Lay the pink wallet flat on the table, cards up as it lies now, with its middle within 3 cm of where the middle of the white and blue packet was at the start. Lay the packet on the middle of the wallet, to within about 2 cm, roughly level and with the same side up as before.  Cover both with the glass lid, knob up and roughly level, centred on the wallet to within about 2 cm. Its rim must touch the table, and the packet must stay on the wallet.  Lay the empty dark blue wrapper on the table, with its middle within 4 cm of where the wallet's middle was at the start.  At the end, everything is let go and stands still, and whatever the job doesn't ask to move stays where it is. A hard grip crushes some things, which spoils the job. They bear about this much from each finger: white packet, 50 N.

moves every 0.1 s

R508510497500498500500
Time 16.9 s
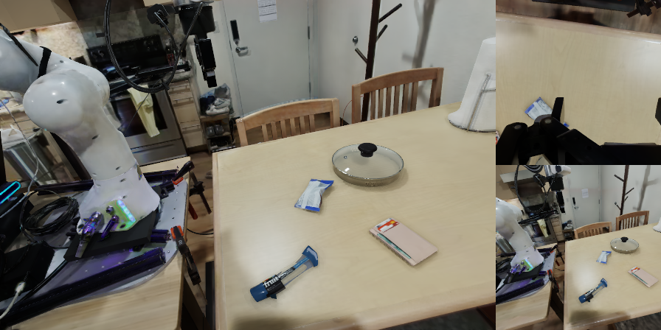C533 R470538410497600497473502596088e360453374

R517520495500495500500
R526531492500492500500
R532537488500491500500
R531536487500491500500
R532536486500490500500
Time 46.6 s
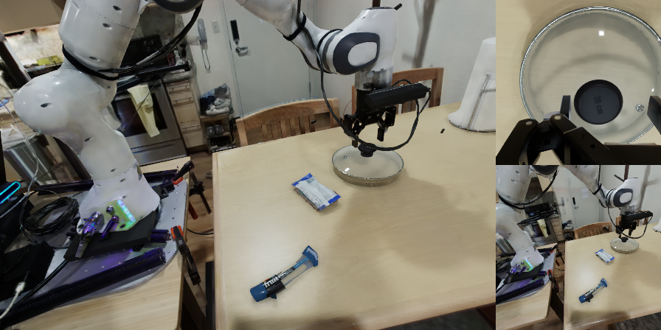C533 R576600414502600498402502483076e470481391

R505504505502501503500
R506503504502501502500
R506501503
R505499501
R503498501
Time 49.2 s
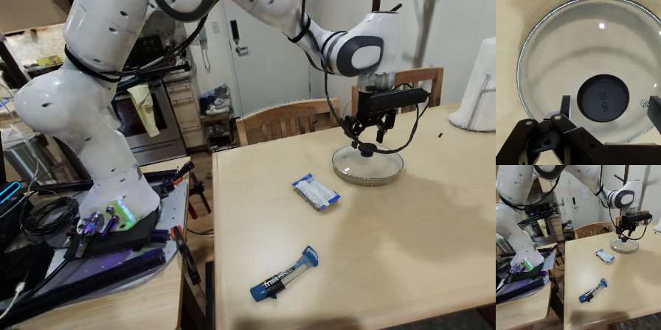C533 R576603416498600500401498483076e472485392

R506520501
R508516500
R510512501
R510509501501501497460
R510507501501500497460
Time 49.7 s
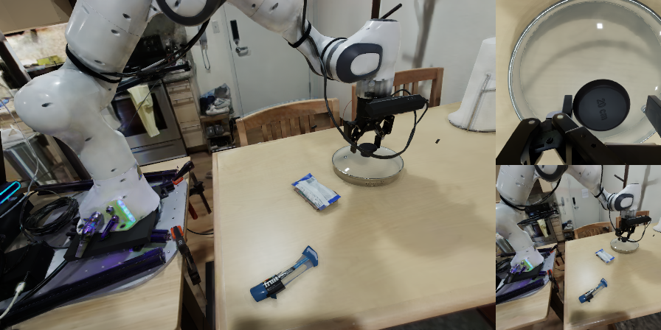C533 R575606416498600500401498483068e473487392

R510506501500500497460
R508507501500500498460
R507507501500500499460
R507507501500500499460
R507507501500500499460
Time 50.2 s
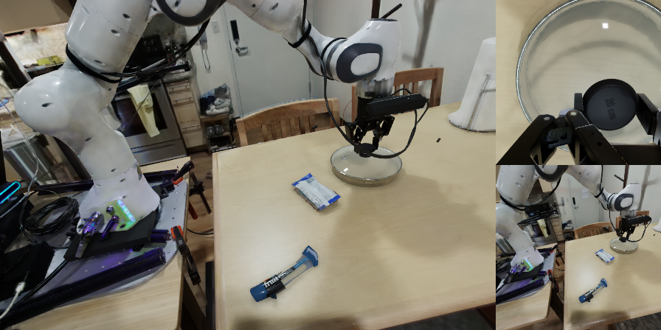C533 R576606416499600500401499483055e472486392

R507507501
R507501501
R507495501
R506485500
R506475500
R505460500
R504447500
R501451500
R498460500
R496472501
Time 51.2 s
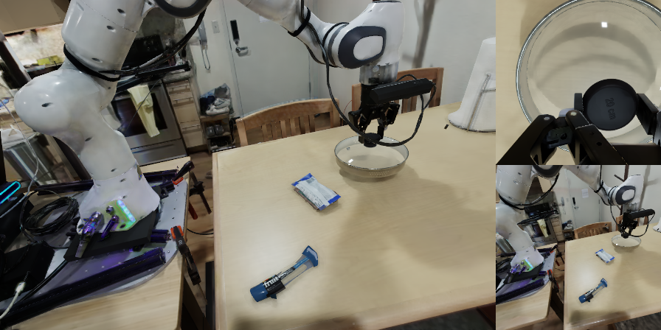C533 R579597416501600500401501483055e471483392

R494481501
R495486501
R497490500
R498494499
R499498499
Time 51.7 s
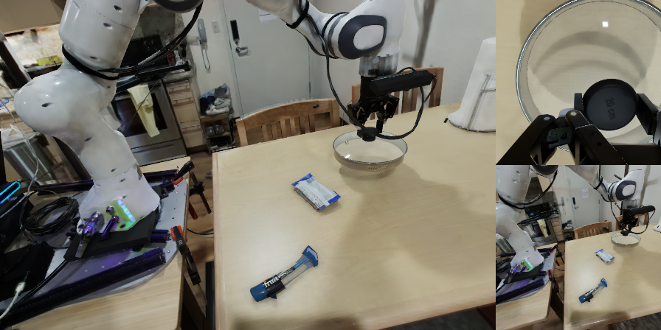C533 R577592417500600500401499483055e469481392

hold
hold
hold
hold
hold
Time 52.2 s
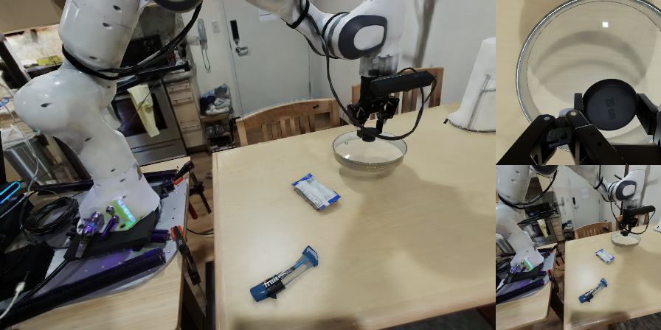C533 R577592416499600500401499483055e469480391

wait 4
R491500494
R480500488
R468499482
R460498478
R460496480
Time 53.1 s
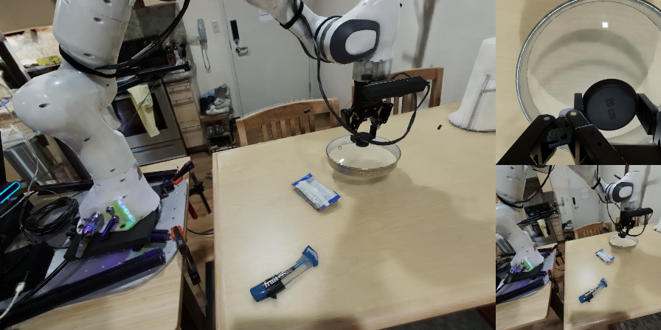C533 R571594412498600500401498483055e467476389

R457495480
R455495480
R456495480
R454495479
R454495478
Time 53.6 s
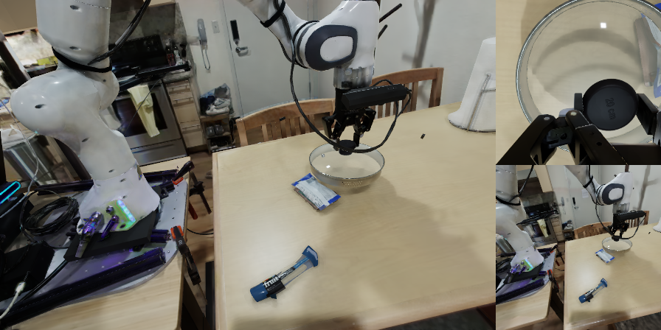C533 R555594403497600500401497483055e457465385

R456495479
R456495479
R456495479501500497490
R463495483501500497490
R464500483501500497490
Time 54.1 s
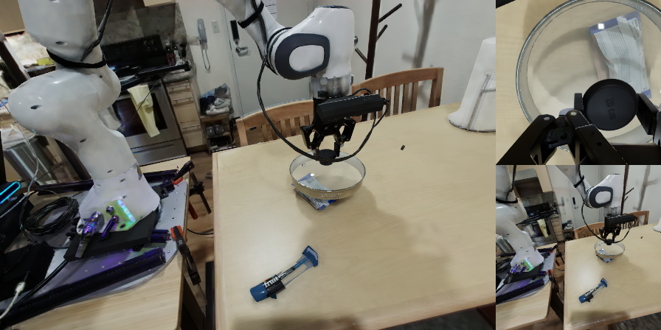C533 R540594396497600500401497483055e448457383

R467504484500500497490
R476504489500500497490
R486510493
R496514497500500497490
R502516498500500497490
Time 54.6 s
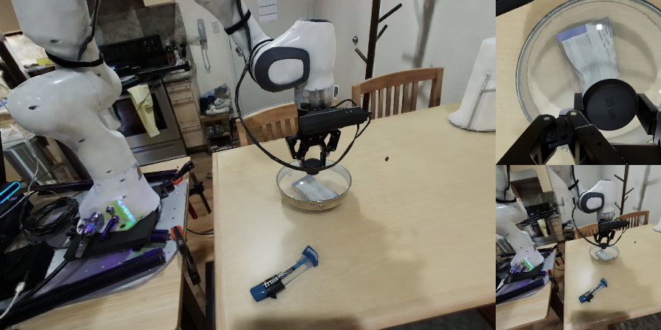C533 R529598392497600500401498483055e444454382

R506517499
R508517498
R510516498
R510515497
R511511497
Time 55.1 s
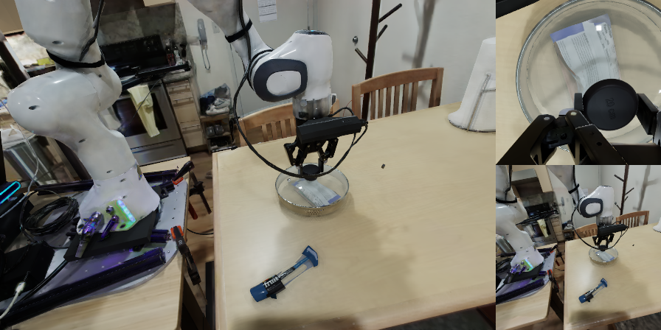C533 R528603392498600501401498484055e447456382

R511511497
R511510497
R511511498
R511509498
R512507498
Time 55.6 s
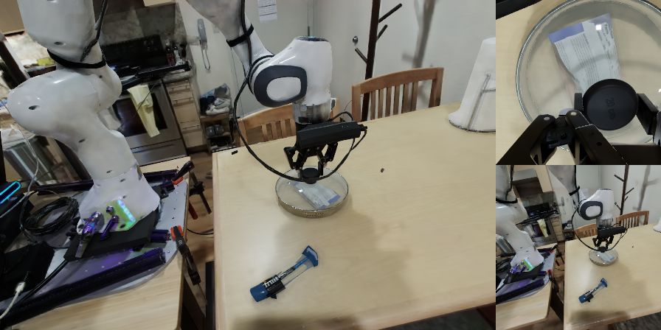C533 R528606392498600502401498484055e448457381

R512505497
R512505497
R512505497
R511505498
R510504498
R508504500
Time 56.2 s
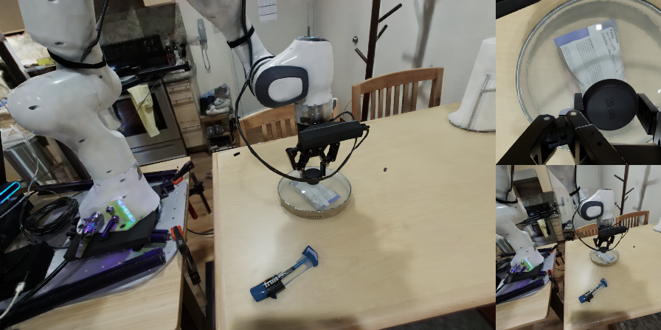C533 R530606391499600500402499483055e449458381

R506504501
R503504502
R501504502
R500504502
R499504501
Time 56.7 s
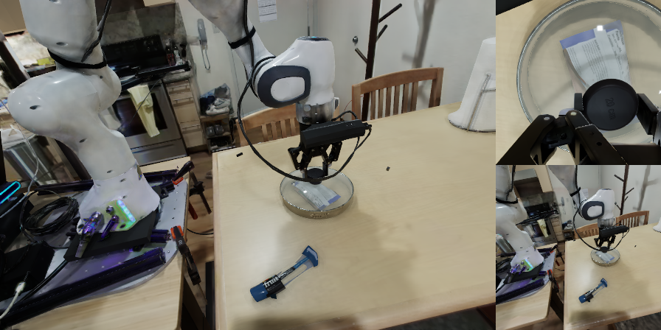C533 R531606391500600500401500483055e450458382

R499504501
R499504501501501500521
R499503501501501500521
R499503501501500500521
R497502501500500501514
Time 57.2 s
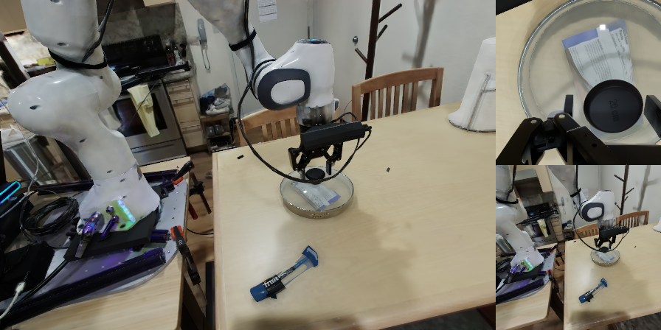C533 R532608391501600500401501483073e450459382

R497489500500500501505
R498476499
R492465489500504501500
R484456478500508502500
R474459466500514502500
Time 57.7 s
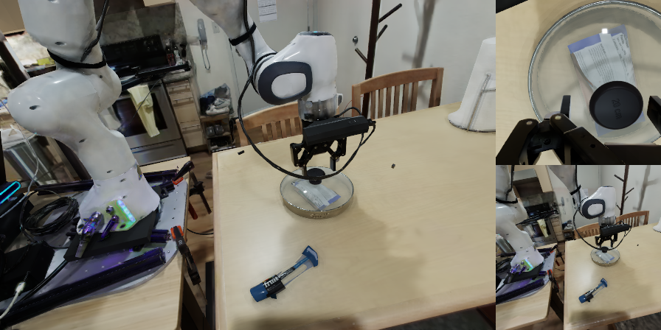C533 R534602389502600500401502488076e448457381

R467466457500517502500
R463475459501517503500
R461483460501519503500
R461487461501521503500
R466488470501517503500
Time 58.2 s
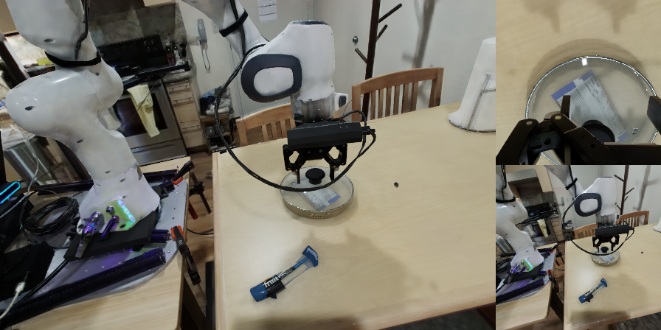C533 R527597372502600499401502510076e440452378

R466489469502519502500
R467489467502521502500
R471490474502517501500
R470491471501518501500
R469492469501521501500
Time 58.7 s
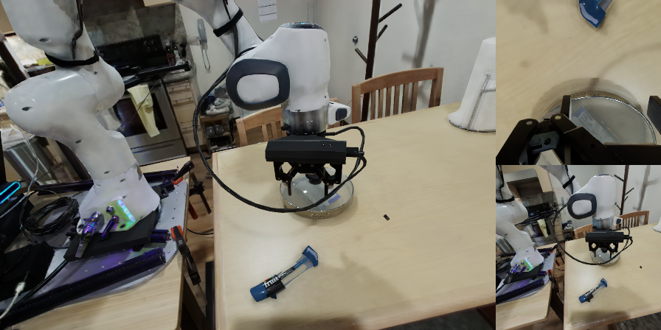C533 R520597359500600499406500533076e437451376

R474492476501517500500
R473494473502518500500
R472495471502520499500
R476495477502517499500
R474498474501518499500
